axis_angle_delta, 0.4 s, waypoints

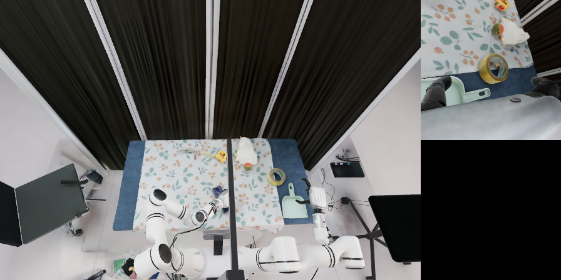R 348 -443 197, 58 52 -63, 80 -22 56, 106, tips -5 66 143, -9 160 139, -19 85 83, -35 87 75, -51 85 66. L 337 -48 56, 11 13 -99, 44 -90 -7, 77, tips 3 77 137, 15 142 144, 24 79 93, 38 81 81, 52 81 67. Camera -86 48 1362, 54 -1 -84, -1 -100 1

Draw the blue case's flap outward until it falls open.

left position: 1.8 1.0 0.8; rotation: -0.80 0.59 -0.06 18.3; gripper: 8.4
